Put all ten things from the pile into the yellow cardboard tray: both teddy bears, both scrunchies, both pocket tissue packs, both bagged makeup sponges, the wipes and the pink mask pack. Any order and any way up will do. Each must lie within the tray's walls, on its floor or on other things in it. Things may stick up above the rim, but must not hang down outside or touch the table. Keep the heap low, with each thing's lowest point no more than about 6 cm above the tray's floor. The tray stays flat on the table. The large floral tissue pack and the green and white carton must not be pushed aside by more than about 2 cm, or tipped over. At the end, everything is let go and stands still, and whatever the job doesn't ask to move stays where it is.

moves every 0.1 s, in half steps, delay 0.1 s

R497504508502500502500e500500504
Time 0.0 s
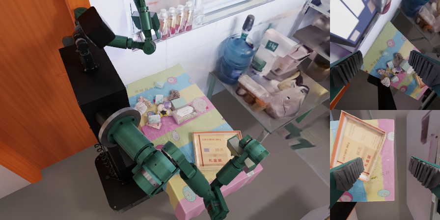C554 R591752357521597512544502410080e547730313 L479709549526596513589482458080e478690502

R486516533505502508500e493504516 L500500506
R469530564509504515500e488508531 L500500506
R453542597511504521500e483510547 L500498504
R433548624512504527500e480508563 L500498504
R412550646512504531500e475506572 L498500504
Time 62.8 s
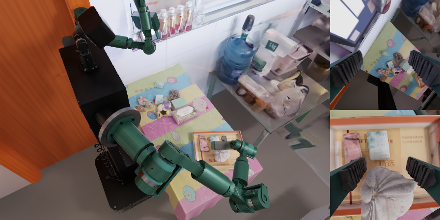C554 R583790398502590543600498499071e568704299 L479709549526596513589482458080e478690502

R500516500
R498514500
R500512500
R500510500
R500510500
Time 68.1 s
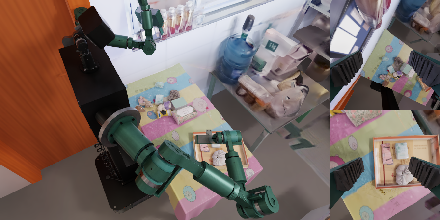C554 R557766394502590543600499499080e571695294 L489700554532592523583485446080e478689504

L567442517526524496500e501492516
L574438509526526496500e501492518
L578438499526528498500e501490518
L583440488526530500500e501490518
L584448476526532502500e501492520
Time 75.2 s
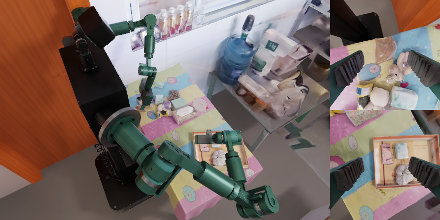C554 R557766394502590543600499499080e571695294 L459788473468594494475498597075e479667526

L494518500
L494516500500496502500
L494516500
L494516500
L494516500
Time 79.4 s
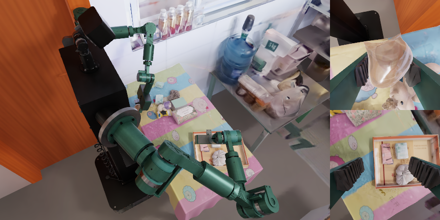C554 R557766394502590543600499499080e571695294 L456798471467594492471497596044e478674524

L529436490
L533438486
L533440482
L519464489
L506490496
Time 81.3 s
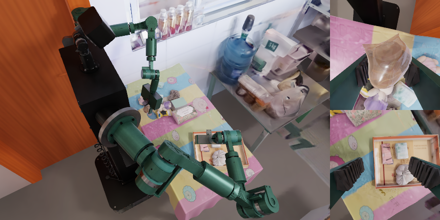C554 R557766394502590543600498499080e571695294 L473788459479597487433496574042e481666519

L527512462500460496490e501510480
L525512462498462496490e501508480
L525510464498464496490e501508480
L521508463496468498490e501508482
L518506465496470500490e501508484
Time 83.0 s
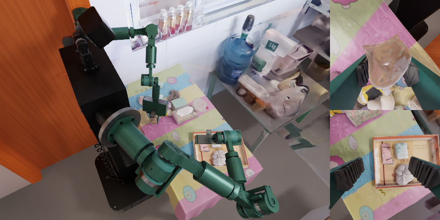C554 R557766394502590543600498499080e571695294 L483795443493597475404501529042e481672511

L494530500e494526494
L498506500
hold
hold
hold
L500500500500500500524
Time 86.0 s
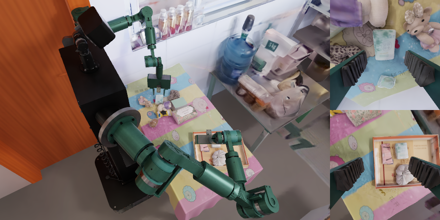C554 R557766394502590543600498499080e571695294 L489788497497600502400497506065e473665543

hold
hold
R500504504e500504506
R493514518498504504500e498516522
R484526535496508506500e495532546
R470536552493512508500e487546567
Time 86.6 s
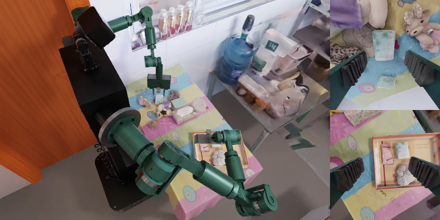C554 R556770397501591541600501496080e569699300 L489788497497600502400497506065e473665543

R457544565493514512500e480556585
R443550576491514513500e469560602
R426552583487516511500e458560619
R406548588485516511500e445554630
R390540588483514511500e432546636
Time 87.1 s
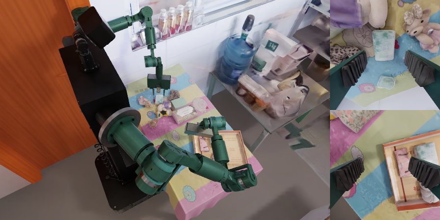C554 R540783417497595531597510480080e560712326 L489788497497600502400497506065e473665543

R380530584483514509500e418536639
R370518579484514505500e408524634
R367506571482512503500e401510629
R365494561484510499500e397498619
R372482549486510497500e398488605
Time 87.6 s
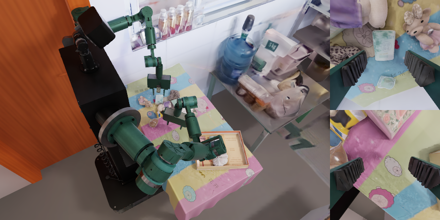C554 R508788435497599515593509465080e538718359 L489788497497600502400497506065e473665543

R385474538486508495500e404480589
R400472529490506495500e413476574
R416472522492504495500e428478555
R441478514494504496500e445480538
R467486508e468488522
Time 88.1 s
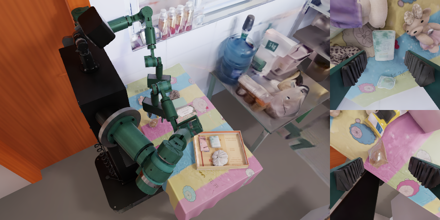C554 R485782442501600507591502459080e519714376 L489788497497600502400497506065e473665543

R488494503e487496507
hold
hold
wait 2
R498508502500498498500 L500506500500500500507
R498514502 L500512498500500500507
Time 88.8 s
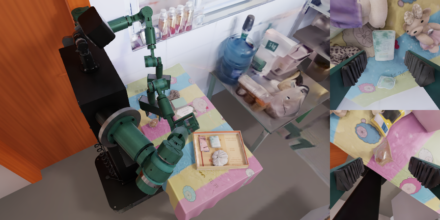C554 R483781443503600506591500458080e515713379 L489788497497600502400497506068e473665543

R496518502500496500500 L500514498
R494518504 L500512498
R494518504500496500500 L500512498
R496518504 L500514498
R496518504500496500500 L500514498
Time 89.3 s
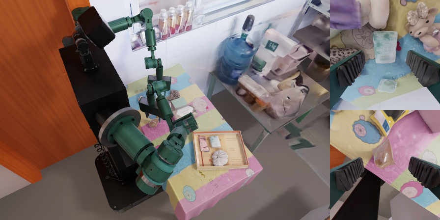C554 R482786444503600506592500461080e514713379 L489791496497600502400497506072e473667542

R496512502 L502508498
R498514502 L500508500
R500518502 L500512500
R500518500e504498500 L500514500
R500518500e506496500 L500514500
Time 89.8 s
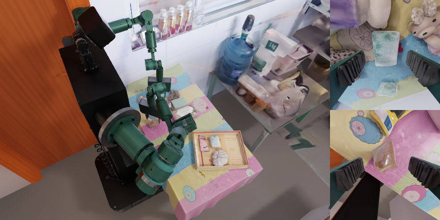C554 R481790444503600506593500462080e513714378 L490794496497600502400497505072e473669541

R500518502 L498514500
R500518502 L498512498
R500516502 L500512500
R500512500 L500508500
R500510502 L500508500
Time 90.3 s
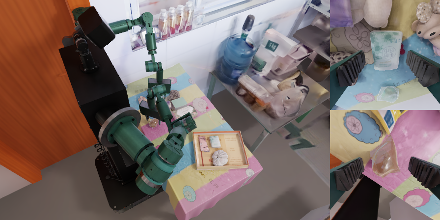C554 R482794444503600506593500462080e512714379 L490797496497600502400497505072e473672540

R500512502 L500508500
R500512502 L500508500
R500510500 L500508500
R498508500 L498508500
R498508500 L498506500
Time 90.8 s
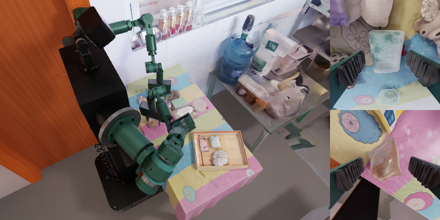C554 R482797445503600506593500462080e511714379 L489799496497600502400497506072e473673540

R500508500 L500506500
R500508502 L500504500
R500506502 L500504500
R500504500 L500504500
R500506500 L500504500
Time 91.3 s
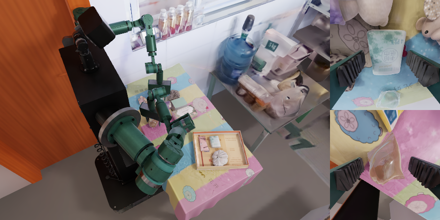C554 R482799445503600506593500463080e511714379 L489800496497600501400497505072e473674540

R500506500 L500504500
R500504500
R500504500 L500504498
R500504502
R500504502 L500504500
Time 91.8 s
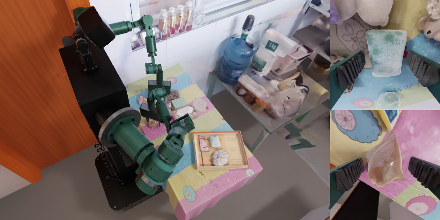C554 R482800445503600506593500463080e510715378 L489801496497600501400497505072e473675539

R498504500
R498506500 L500504500
R500506500
R500504500 L498504500
hold
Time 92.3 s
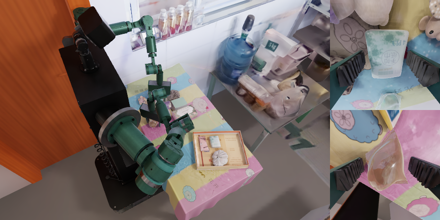C554 R482802445503600506593500463080e510715378 L489802496497600501400497505072e473676539

hold
hold
hold
R500500500502498500460 L500500500500500500460
R500500500502498500460 L500500500500500500460
R500500500500500500460 L500500500500500500460
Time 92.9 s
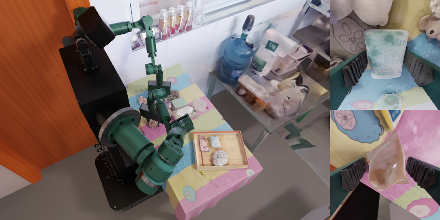C554 R481801445502600508593501463059e510715378 L489802496497600501400497506052e473676539

R500500500500500500460 L500500500500500500460
R500500502500500500460 L500500500500500500460
R500500500500500500461 L500500500500500500460
R500500500500500500461 L500500500500500500460
R500500500500500500461
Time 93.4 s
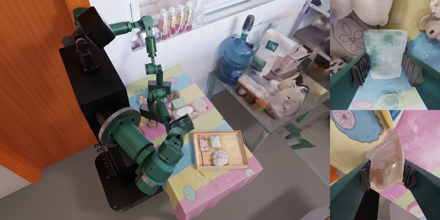C554 R481802445502600507593500463040e510715378 L489802496497600501400497506049e473675539

R500476500 L500484500
R500450500 L500470500
R508432495 L502460500
R517424489 L502454500
R536432476 L502450500
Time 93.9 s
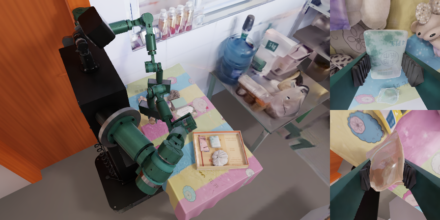C554 R482789444502600507593500464040e516714378 L489795496497600501400497507049e473670540

R549440465 L500450498
R555444460 L501452492
R553444462 L499452488
R532468478 L499472492
R510492495 L502492498
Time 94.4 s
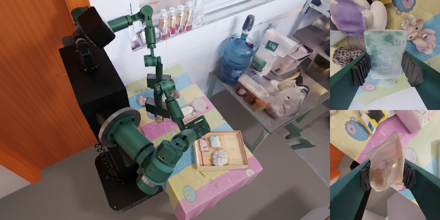C554 R495775435503600507593500463040e528712373 L489783493498600501400498507048e474662542

hold
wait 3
R508504497e506502494
R529516486498494500490e523504482
R560528472498490500490e547508463
R587538456498488500490e566510440
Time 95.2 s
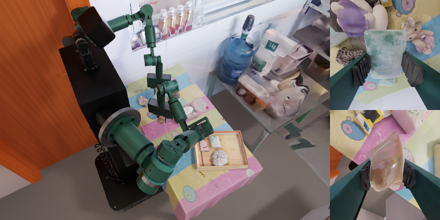C554 R500777433502600507594500467040e535712368 L489783494498600501400497506048e474661542

R609542439496484502490e580506423
R624542424496482502490e589500408
R631538411498482500490e592492394
R631530401498480500490e588484384
R628520395498480500490e579474381
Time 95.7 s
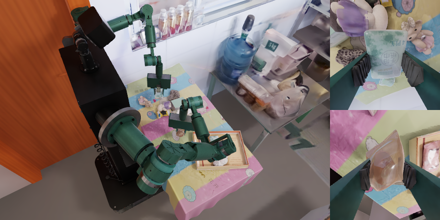C554 R531787413500600505599501485040e555711345 L489783494498600501400497506048e474661542

R620512392498482498490e569466380
R608502395498484498490e556460386
R591496404500486498490e543460397
R574492419500488498490e532462412
R552492438500492500490e521468435
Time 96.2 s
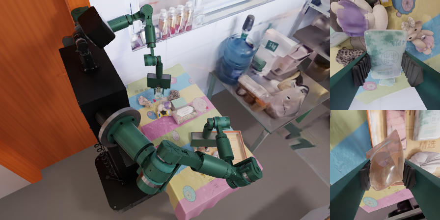C554 R557788387501600504600499501040e569703319 L489783494498600501400497506048e474661542

R531494464500496500490e511480463
R511498485e503492486
hold
hold
hold
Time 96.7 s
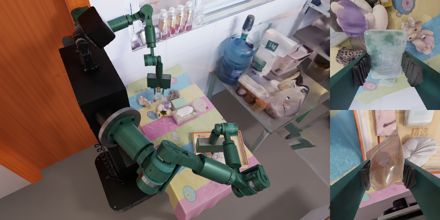C554 R560787382501600504600499503040e571700312 L489783494498600501400497506048e475662539

hold
L502500478498500498490e507500488
L503502422492498495490e521502453
L496504355484496495490e534506414
L479502310476496496490e536508388
L458500303476496498490e530508382
L448498332480498503490e519508395
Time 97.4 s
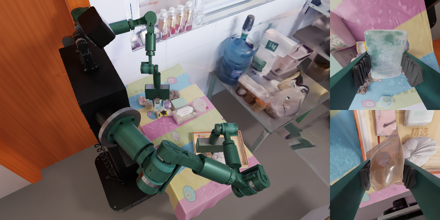C554 R560787382501600504600499503040e571700312 L486784458501599487400501500048e480663523

L458498391486502503490e509506432
L481498459494500502490e502502474
L497500492
hold
hold
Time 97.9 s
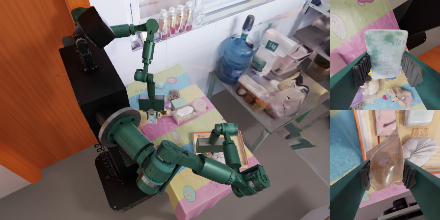C554 R560787382501600504600499503040e571700312 L480784443499598480400499501048e482664511

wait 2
R502506502 L500508500
R500512502 L500516500
R500514500 L500518500
R500514500 L500518500
R500514500 L498520500
R500514502 L498520500
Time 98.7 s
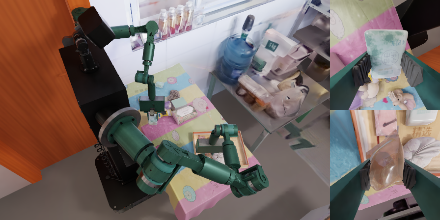C554 R561790383501600504600499503040e570701312 L480788444499598480400500500047e482667511

R500514502 L500518500
R500514502 L500518500
R498510500 L500512498
R498510500 L498512498
R500512500 L498514500
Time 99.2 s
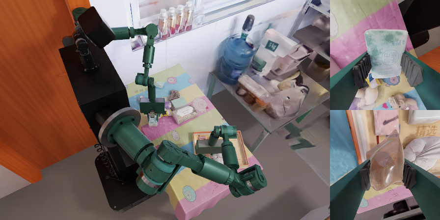C554 R560793383501600504600499503040e569703313 L480792444500598480400499500047e481671510

R500510500 L500514500
R500510500 L500512498
R500508500 L500510500e496520506
R500508500 L500510500e495520508
R500508500 L498510498
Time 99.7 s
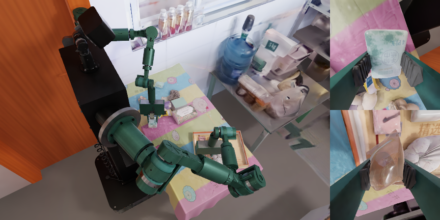C554 R561795383501600504600499503039e569704313 L480795443499598480400499500047e481674510

R500506500 L500508500
R500506500 L500508500
R500506500 L500508500
R500504500 L498506500
R500504500 L500504500
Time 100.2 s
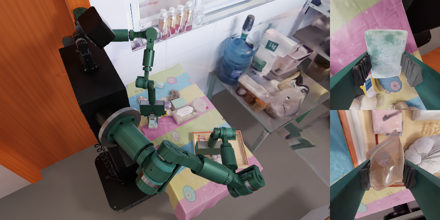C554 R561797383501600504600499503039e568705313 L480797443499598480400499500047e480676510

L500504500
R500504500 L500504500
R500504500 L500506498
R500504500 L500506498
R500504500 L500504500
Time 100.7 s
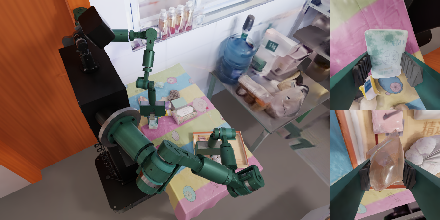C554 R561798383501600504600499503039e568705313 L480798443499598480400499500047e480678510

R500504500 L500504500
R500504500 L500504500e496512506
R500504500 L500506500e495514508
R500504500 L498506498
hold
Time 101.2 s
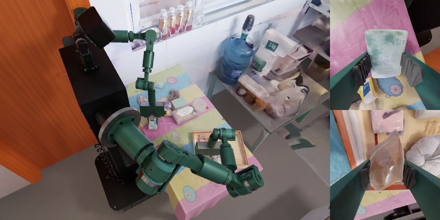C554 R561799383501600504600499503039e568705313 L480800443499598480400499501047e480679511

hold
hold
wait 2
R500500500500500500516 L502500500500500500516
R500500500500500500516 L502500500500500500516
R500500500500500500513 L500500500500500500513
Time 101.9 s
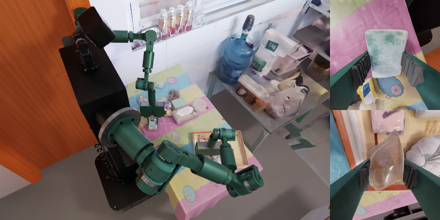C554 R561799383501600504600499503053e568706313 L480800443499598480400500501060e479680511

hold
hold
hold
hold
R500476500 L500478504
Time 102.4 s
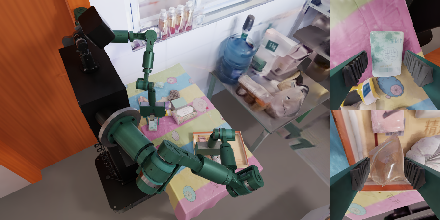C554 R561799383501600504600499503055e568704313 L480800443499598480400500501062e480678512

R500450498 L499456508
R496422500 L504432522
R498402500 L505418536
R473406520 L508422553
R451418537 L509432565
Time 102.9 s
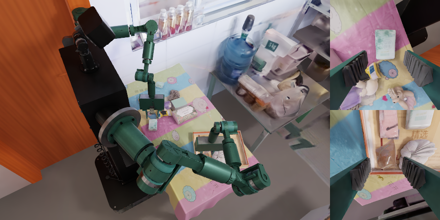C554 R558779384501600503600499502055e572699314 L480783450499598480400499501062e480667518

R464456528 L507462541
R491488509 L505490512
hold
hold
hold
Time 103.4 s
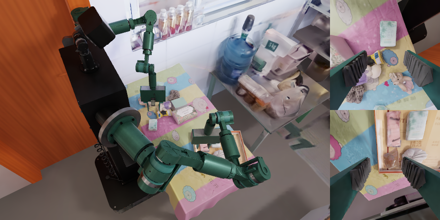C554 R553773388500600505600499503055e573697319 L482778456500598480400500500062e479660527

L507506517504494502500e500498504
L525518566512472507500e495496518
L545532625519446511500e489492537
L552538676527424514500e484490551
L542534703529412516500e480488559
L525526710527406516500e476488562
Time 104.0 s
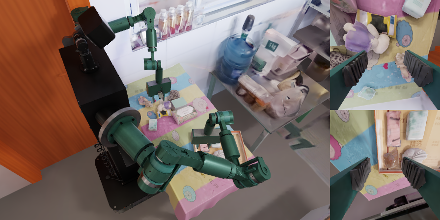C554 R553773388500600505600499503055e573697319 L490786490494600497414494449062e477659535

L510516697525408514500e474488560
L496508670519418509500e474490552
L491502628514434507500e479492543
L493500576508460505500e486496525
L496500528502486502500e495498510
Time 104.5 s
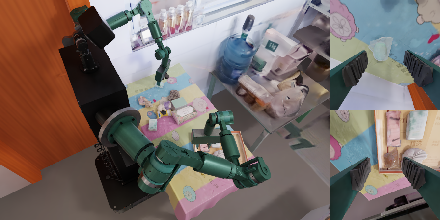C554 R553773388500600505600499503055e573697319 L491789529484598507461500408062e471657546

L498500506
hold
hold
hold
R495504508e497504508
R482516527e490516527
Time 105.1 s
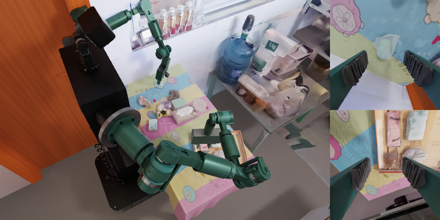C554 R553774388501600504600499503055e572698320 L490789530483598506465500406062e471657547

R464530554500502502500e476532554
R443542576502504502500e462544578
R419550593e445550594
R396552605502502502500e428552609
R376548610e412550614
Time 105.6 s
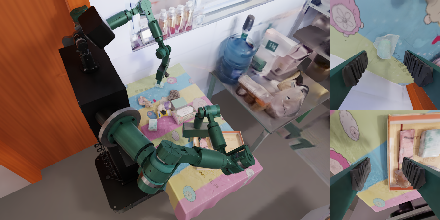C554 R537785409500600505600500499055e560707340 L490789530483598506465500406062e471657547

R362540607502502502500e398542613
R351532600e388532608
R347520590e383520600
R350508580504498500500e384510586
R363498567e393502571
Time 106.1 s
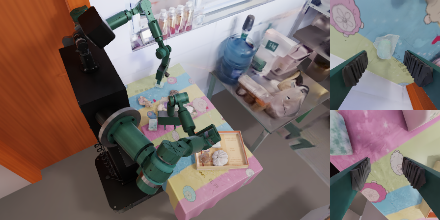C554 R500793434499600506600501498055e534715366 L490789530483598506465500406062e471657547

R386492550e408494556
R413490534502498498500e431492539
R449492518e458494521
R479496507e485498507
hold
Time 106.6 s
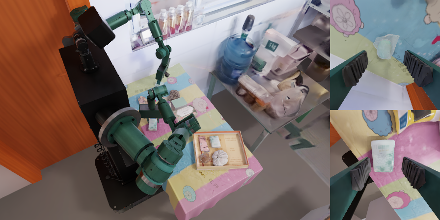C554 R481791442500600508600500500055e517714377 L490789530483598506465500406062e471657547

hold
hold
hold
R498506502500500500517 L498508500502502500513
R498512502500500500517 L494514500502504500513
R498514502500500500509 L492516501500504500506
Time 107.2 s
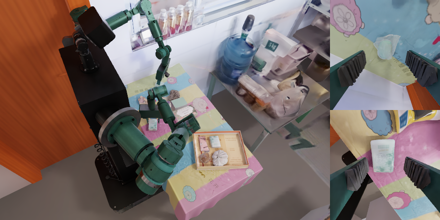C554 R481793442500600508600500499071e516714377 L490790530484598507464501407075e471657547

R498514502 L490518501500504502500
R498516502498500500500 L490518501500506502500
R498510500 L494510500
R498508502 L498510502
R500512502 L498516502
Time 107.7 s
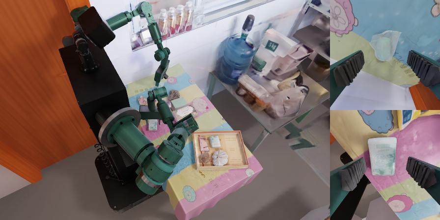C554 R481796442501600507600500499072e515715377 L488793531483598507461500408075e471660546

R500512500 L496516500
R500510500 L496514500
R500510502 L498514502
R498510502 L498512502
R498508500 L498508500
